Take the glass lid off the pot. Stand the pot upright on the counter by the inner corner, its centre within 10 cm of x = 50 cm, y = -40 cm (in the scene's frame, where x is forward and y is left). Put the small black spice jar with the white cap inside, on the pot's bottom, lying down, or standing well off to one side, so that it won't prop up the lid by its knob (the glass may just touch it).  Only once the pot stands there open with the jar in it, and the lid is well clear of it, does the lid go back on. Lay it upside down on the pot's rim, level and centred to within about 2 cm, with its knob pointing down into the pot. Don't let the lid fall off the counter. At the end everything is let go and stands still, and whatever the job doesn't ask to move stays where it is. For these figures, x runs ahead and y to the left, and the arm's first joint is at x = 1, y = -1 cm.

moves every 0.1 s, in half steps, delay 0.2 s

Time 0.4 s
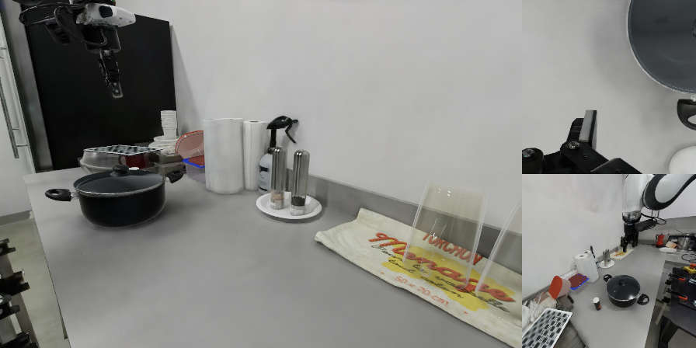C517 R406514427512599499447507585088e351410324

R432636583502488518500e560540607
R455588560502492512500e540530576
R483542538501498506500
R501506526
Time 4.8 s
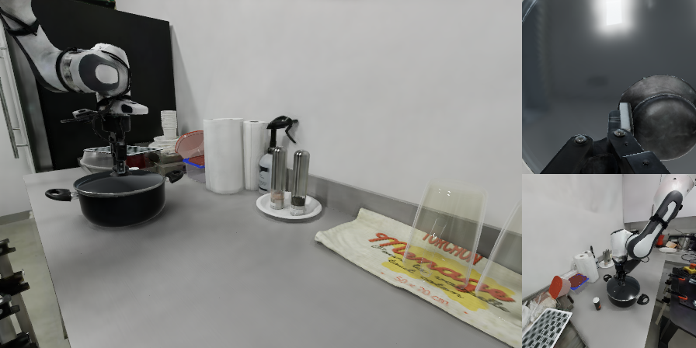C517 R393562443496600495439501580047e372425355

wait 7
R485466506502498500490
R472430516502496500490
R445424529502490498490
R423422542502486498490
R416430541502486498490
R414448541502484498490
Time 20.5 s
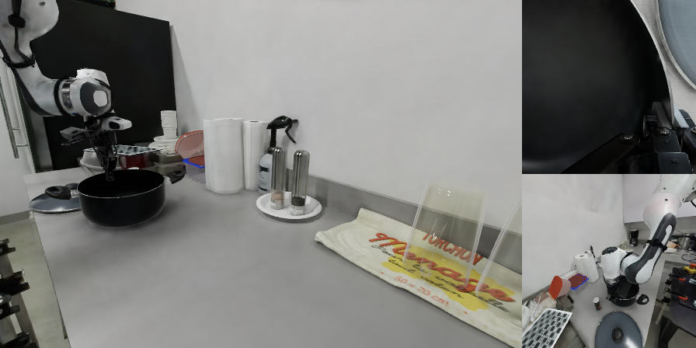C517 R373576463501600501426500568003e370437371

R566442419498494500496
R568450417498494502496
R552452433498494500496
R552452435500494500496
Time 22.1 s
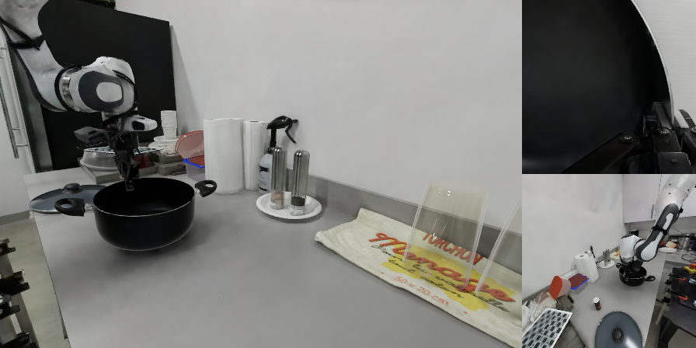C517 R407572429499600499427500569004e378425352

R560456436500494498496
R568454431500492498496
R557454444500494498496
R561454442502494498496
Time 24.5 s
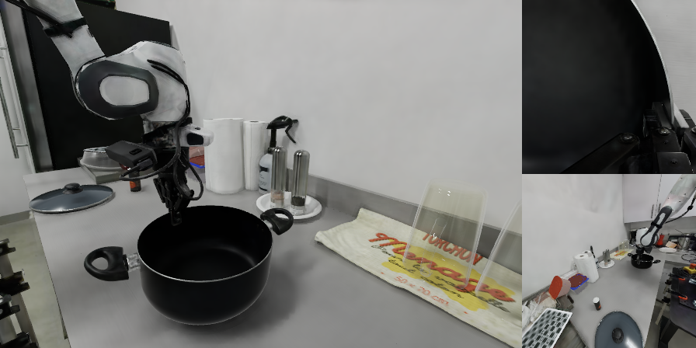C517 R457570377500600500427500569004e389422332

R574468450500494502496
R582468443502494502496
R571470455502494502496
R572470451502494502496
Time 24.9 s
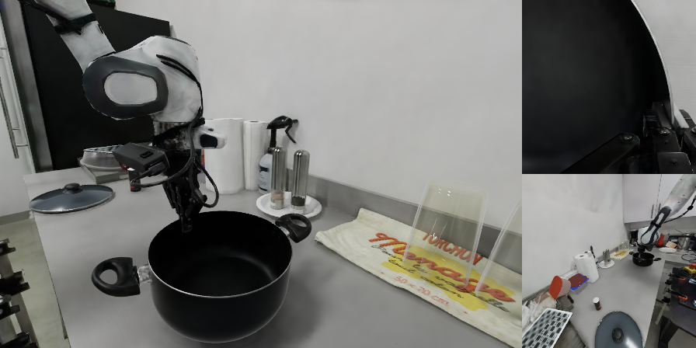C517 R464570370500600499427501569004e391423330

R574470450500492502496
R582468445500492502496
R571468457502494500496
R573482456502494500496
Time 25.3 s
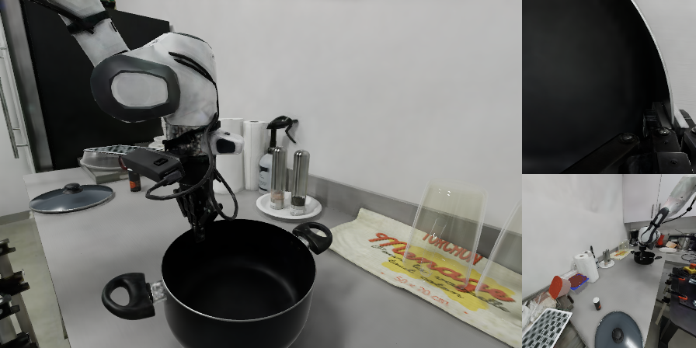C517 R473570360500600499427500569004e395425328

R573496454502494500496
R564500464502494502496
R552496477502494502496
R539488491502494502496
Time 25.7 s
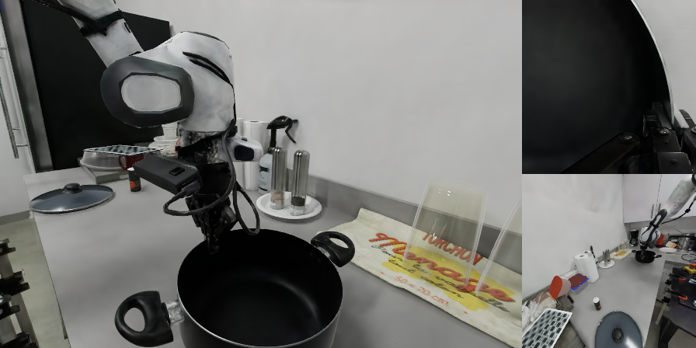C517 R481571353500600499427501569004e399427326

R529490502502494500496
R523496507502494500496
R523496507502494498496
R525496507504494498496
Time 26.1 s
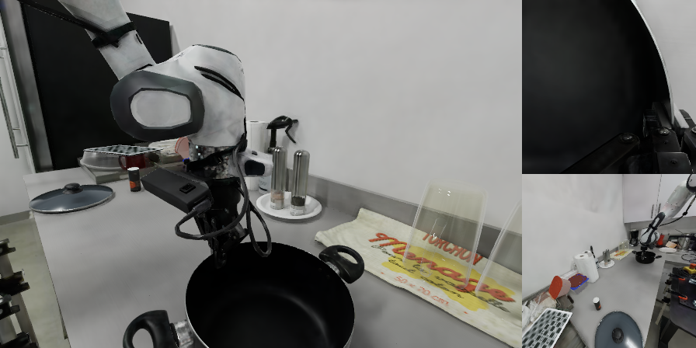C517 R483576350499600499427500569004e403430325

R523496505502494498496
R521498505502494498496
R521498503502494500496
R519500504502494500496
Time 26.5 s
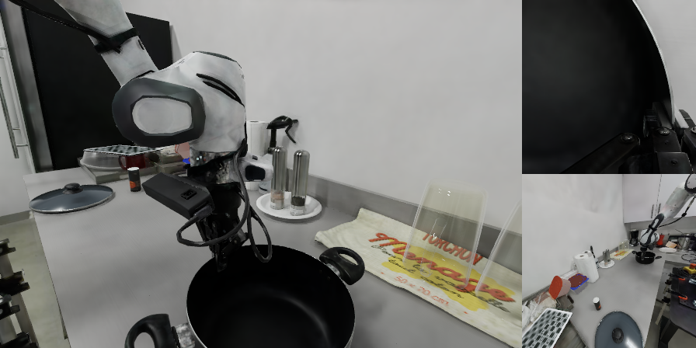C517 R484577350499600499427500569003e404431326

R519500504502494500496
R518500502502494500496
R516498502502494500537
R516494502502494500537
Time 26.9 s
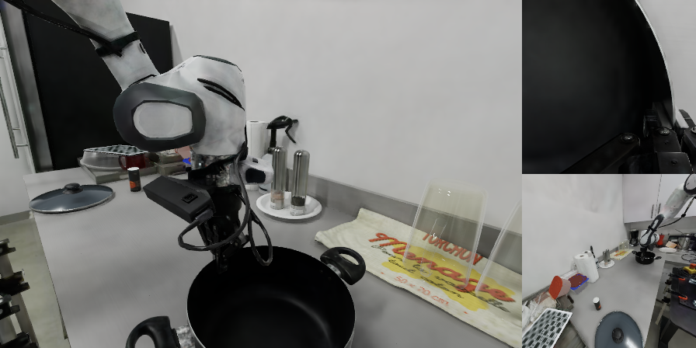C517 R484579350500600499427500569003e405432326

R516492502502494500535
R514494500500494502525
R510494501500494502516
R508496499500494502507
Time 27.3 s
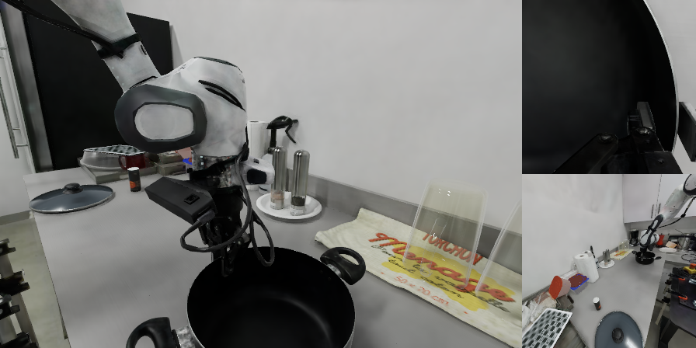C517 R485579351501600500427501569028e405432326

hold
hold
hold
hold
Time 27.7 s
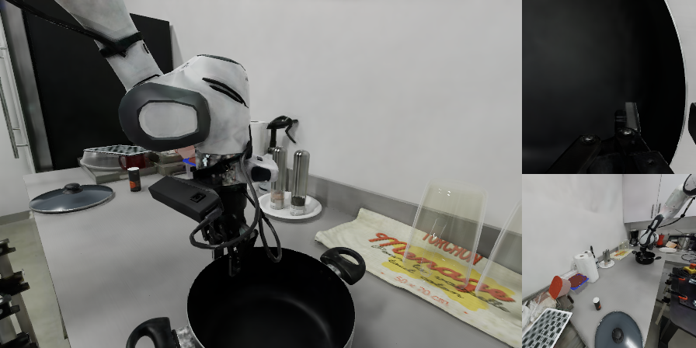C517 R487578351501600500425501566040e405433326

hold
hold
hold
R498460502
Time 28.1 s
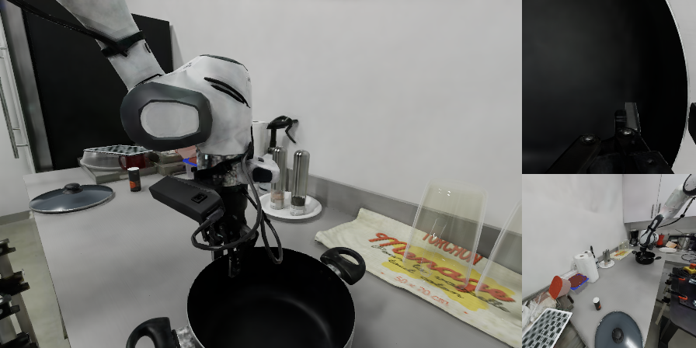C517 R486578350500600500425500566040e405433326

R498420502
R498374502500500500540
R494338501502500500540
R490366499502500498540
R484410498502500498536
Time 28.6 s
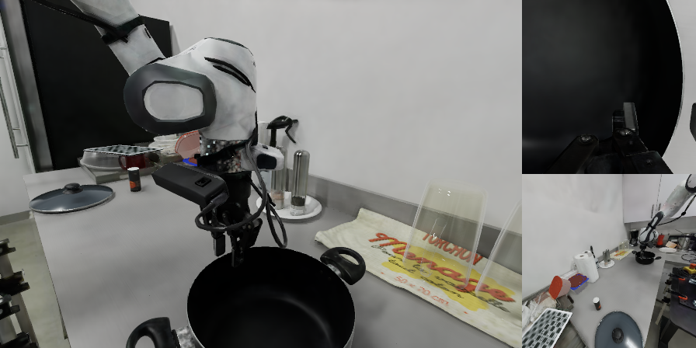C517 R488570351499600500425500567047e402430325

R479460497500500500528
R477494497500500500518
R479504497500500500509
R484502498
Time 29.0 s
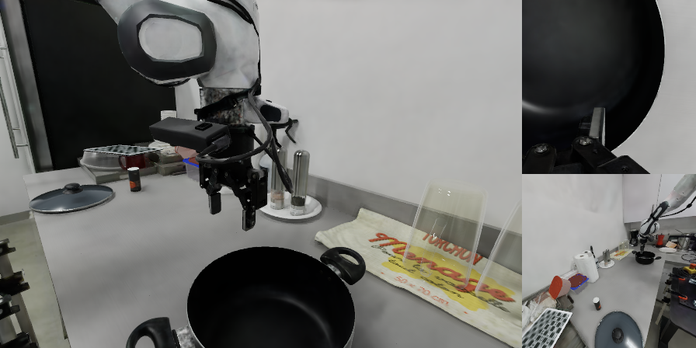C517 R489556351500600500425500567079e395424323

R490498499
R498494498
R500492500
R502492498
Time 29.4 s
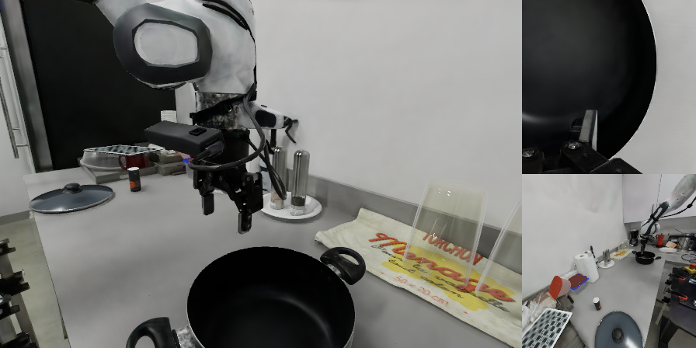C517 R486557351499600500425499566088e394423323

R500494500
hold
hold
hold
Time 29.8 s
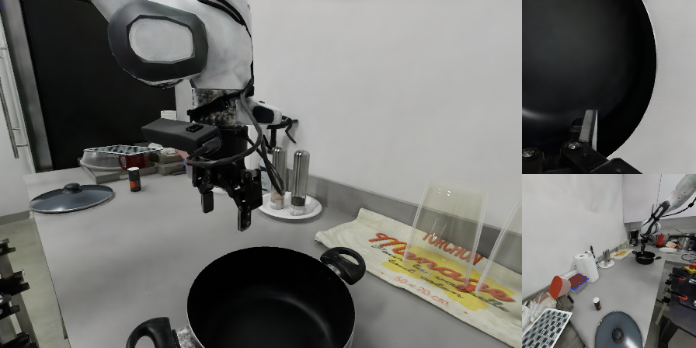C517 R486556351500600500425500566088e393423323

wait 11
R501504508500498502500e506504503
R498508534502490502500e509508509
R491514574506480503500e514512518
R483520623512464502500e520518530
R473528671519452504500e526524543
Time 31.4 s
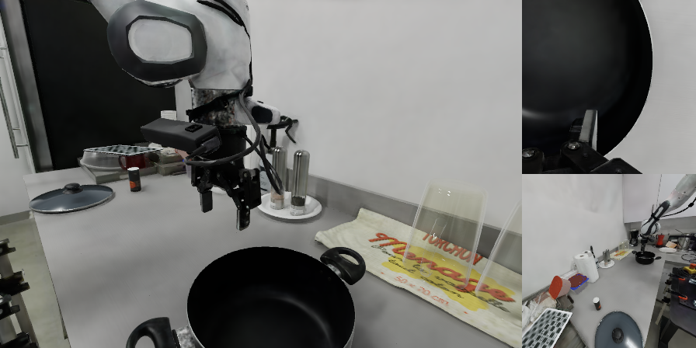C517 R485556352500600501424499565088e393423323

R456534711525440503500e529530555
R438538740531432504500e530538563
R416538759535426504500e529542571
R393538770537422503500e528546577
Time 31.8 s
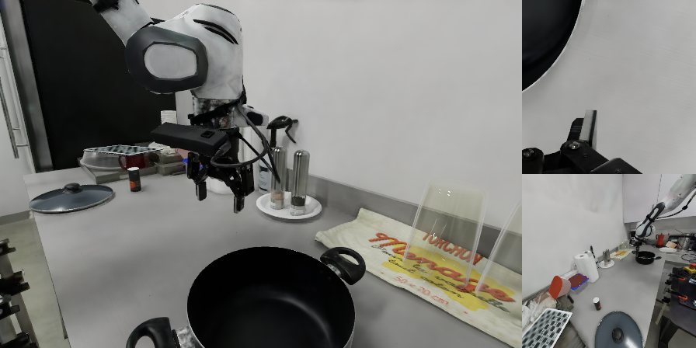C517 R479559376498600509411494546088e395425329

R423528691527442503500e521538558
R408526693529440502500e518540560
R384524702533436502500e514544565
R346522731541428503500e510550575
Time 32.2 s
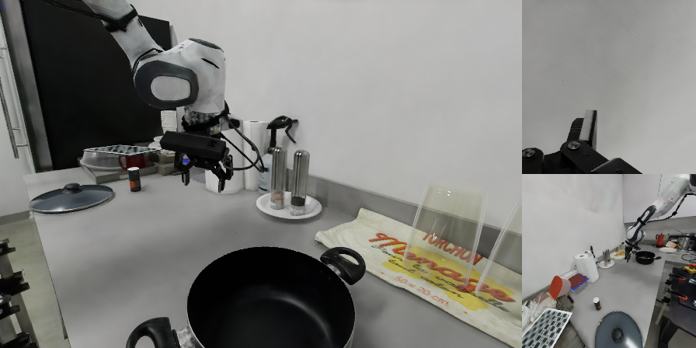C517 R463564413490597522401487512088e398430339

R379518677533446502500e508540562
R361518677533446502500e502542566
R350516668534444502500e500544566
R323510680541440503500e495548571
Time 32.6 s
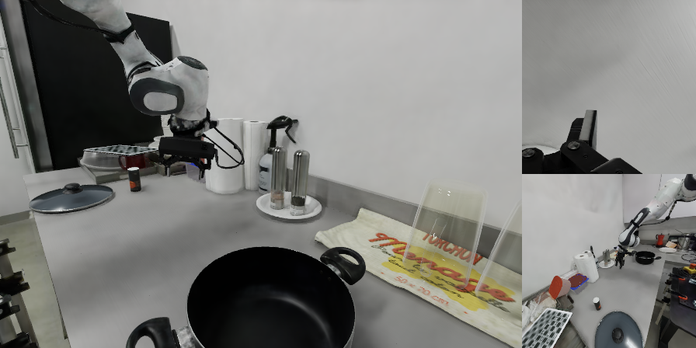C517 R441567442480592533403486479088e398435348

R305508678541442503500e489550574
R307506660539446503500e487550572
R325504633537454503500e486546564
R356502607533462502500e489542554
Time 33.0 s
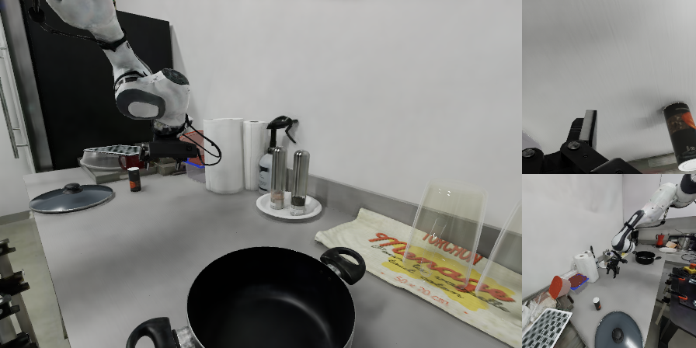C517 R414567466467585541414490451088e397440356

R393502580527470503500e491534541
R432502555518480502500e496526529
R468502534512488500500e498518518
R491502523510494499500
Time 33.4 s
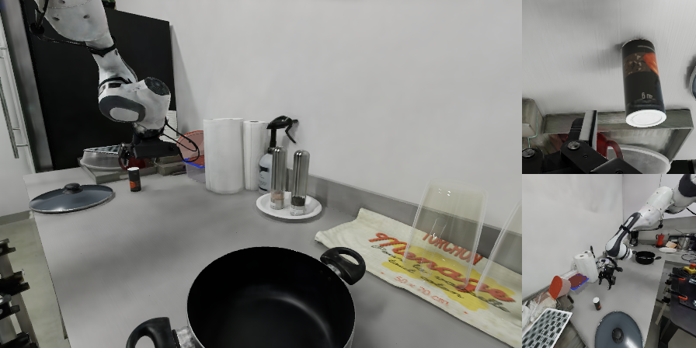C517 R392567479458579545424496435088e394444363

R500502516508496499500
R500500514506498499500
R500500512
R500500512
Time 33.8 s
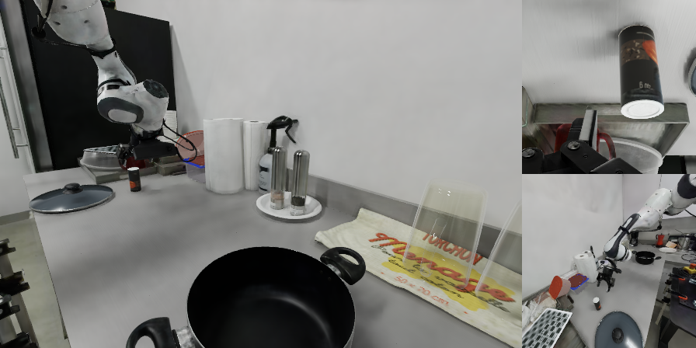C517 R388567482456578545426498432088e394446365

R497502510
R497502508
R497502504
hold
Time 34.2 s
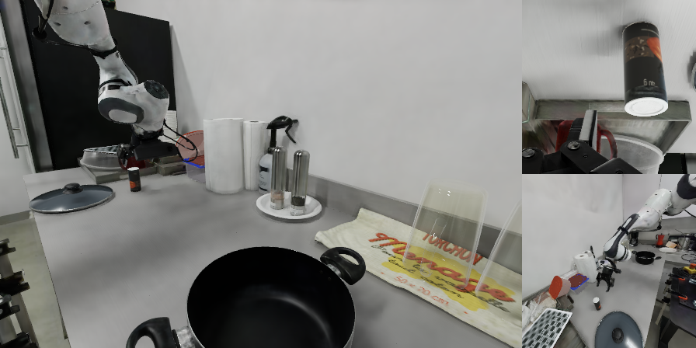C517 R388567483456577547427500432088e394446365

hold
hold
hold
hold
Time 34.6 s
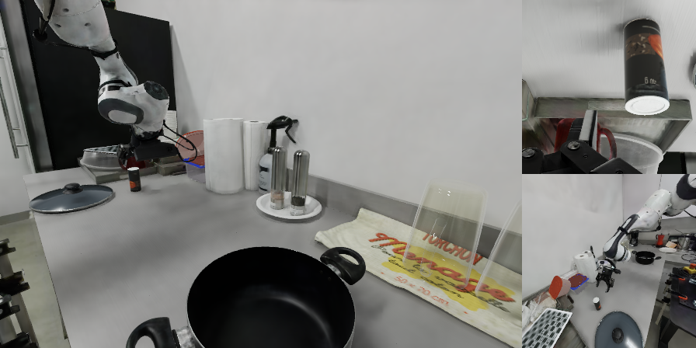C517 R388568484456576547427500432088e395447366

R491522509509500509500
R482544518518500518500
R474566530528500527500
R474576534530500530500
R486560532525502525500
R489544538521502520500
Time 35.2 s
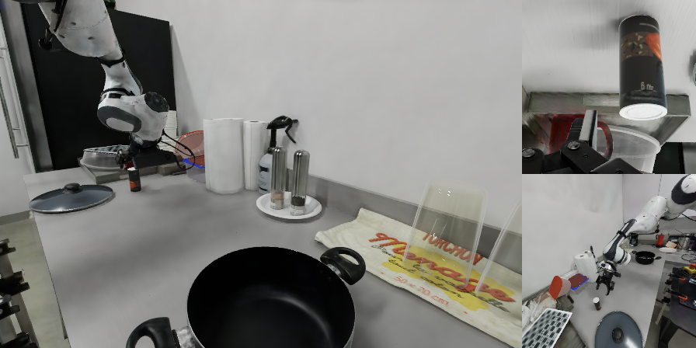C517 R384573485451570552428500431088e399453366

R487526542518502514500
R487506538513502510500
R482500535509502507500
R486500530506502503500
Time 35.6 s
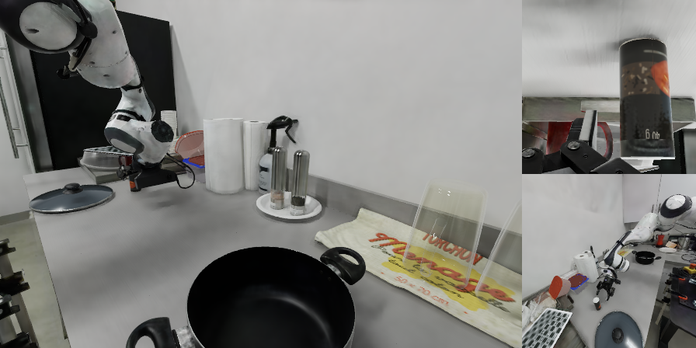C517 R382582488445561557428499431088e407466367

R487502526
R489502524
R489504522
R488504520
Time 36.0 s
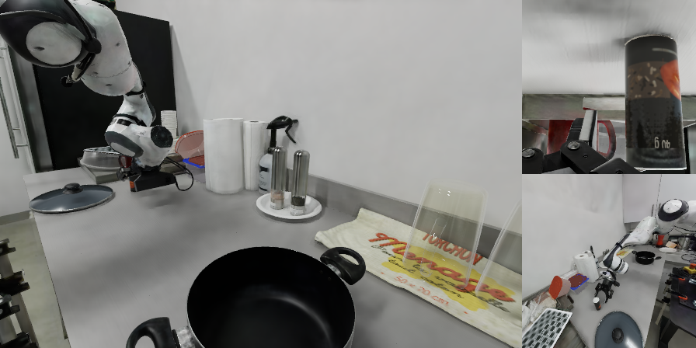C517 R380584491444559559427499432088e407471368

R490504519
R490504517
R490504517
R494500515
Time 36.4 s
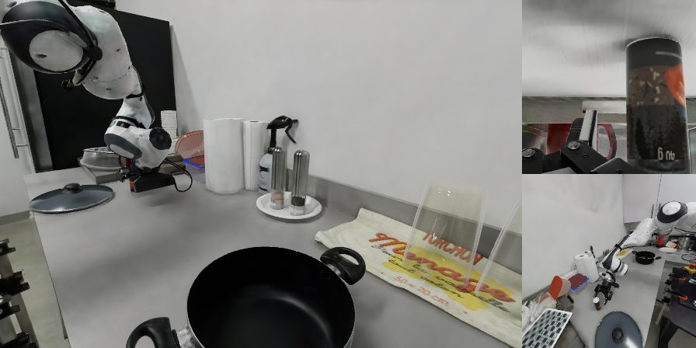C517 R378586493444558559427499432088e407473369

R496498513
R497494510502500502460
R499494508502500502460
R499492506502498500460
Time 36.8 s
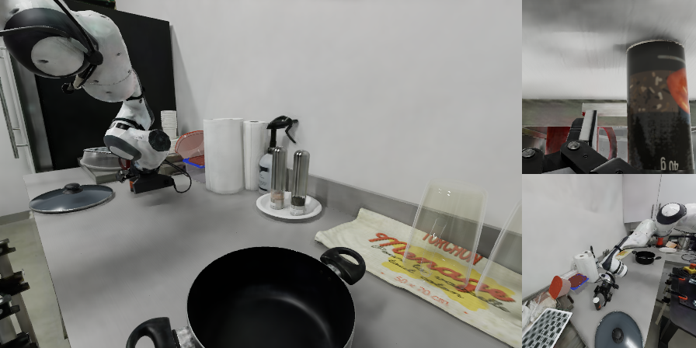C517 R377587494444558559427499432088e406474370

R499492506502498500460
R497492506502498500460
R497494504502498502460
R496496501500498502460
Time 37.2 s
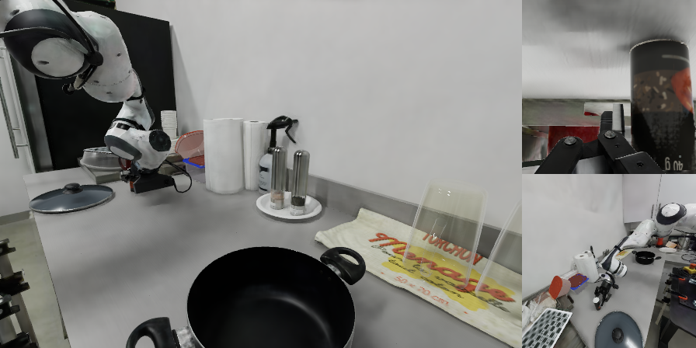C517 R378587494444558560427500432056e406474370

R498498498500498500460
R500498498500498500460
R500498498500498500460
hold
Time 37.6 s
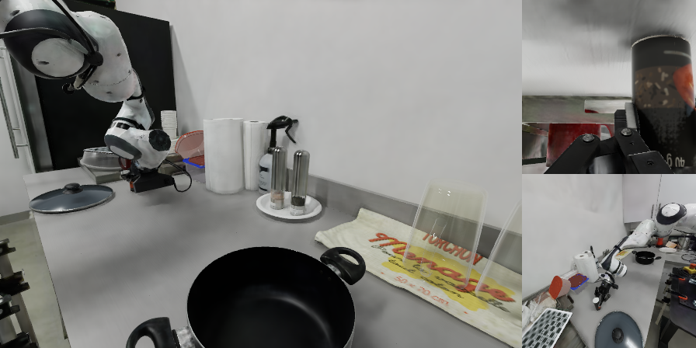C517 R377586495444558560427500432040e406474370

hold
hold
hold
hold
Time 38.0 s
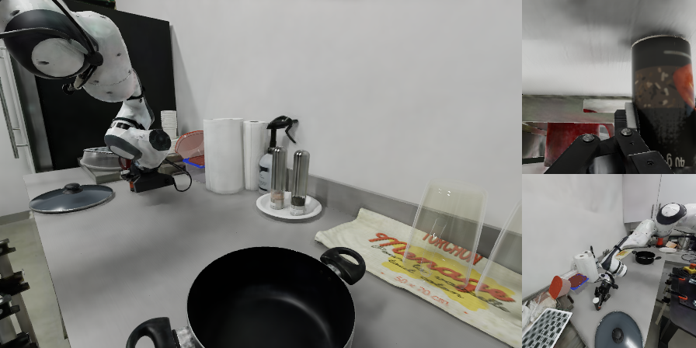C517 R377586495444558560427500431040e406474370

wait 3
R509456491489502491490
R516412482480502482490
R526380466470502474490
R534364447464500468490
R541380424464502468490
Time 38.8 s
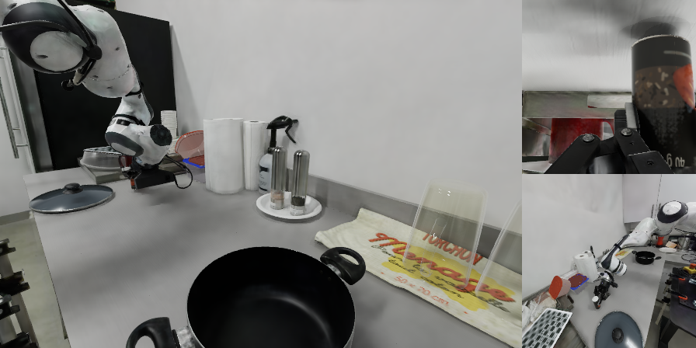C517 R378584496445559559427499432040e406472370

R549404409466504470490
R547438407471506477490
R552466399473506481490
R556484398476508485490
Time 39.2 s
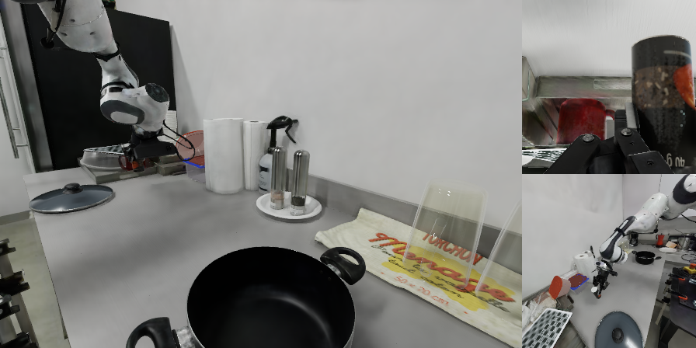C517 R384565491454574549427499432040e394450368

R560490398478508487490
R560490398480508486490
R558488400480508488490
R556486400480508488490
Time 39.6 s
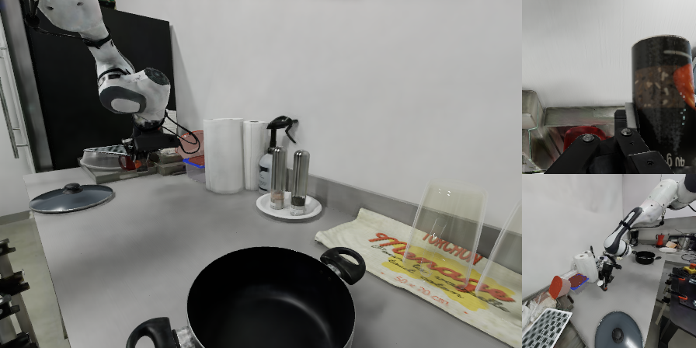C517 R393562479460582542425497434040e390440363

R540484420485506490490
R540484420487508490490
R542484418487508490490
R551486409485508490490
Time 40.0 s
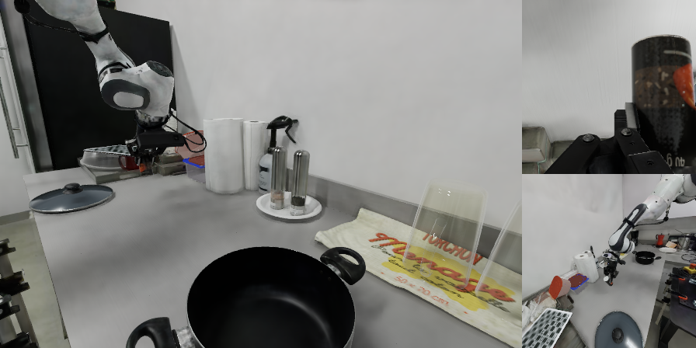C517 R401562468465586536423495437040e388436360

R541486424487506492490
R543484422487506492490
R544484420487508492490
R549484413485508492490
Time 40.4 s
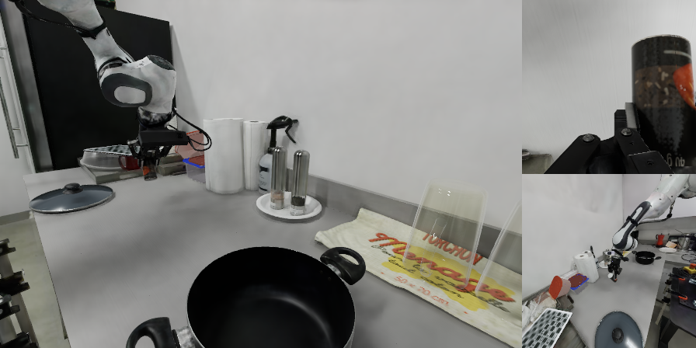C517 R409562458470590531421494439040e386432356

R539484428489508493490
R541482426489508491490
R543482424487508492490
R550484415485508490490
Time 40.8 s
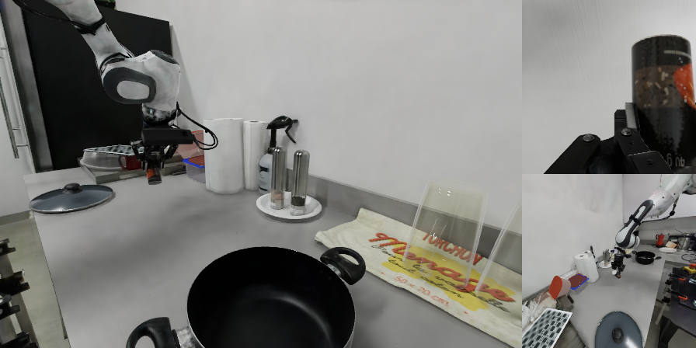C517 R417562448473593526419493442040e385429353

R538484431489506493490
R539484428489506491490
R541484426489508491490
R548484417487508492490
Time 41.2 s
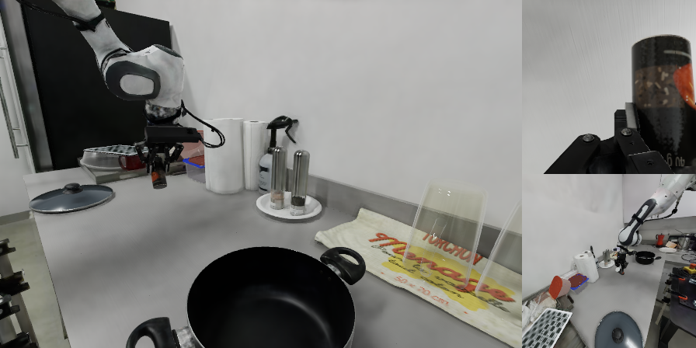C517 R424561438477595520417492445040e385427350

R536484433489508493490
R540482430489508493490
R541482428489508491490
R547484422487508492490
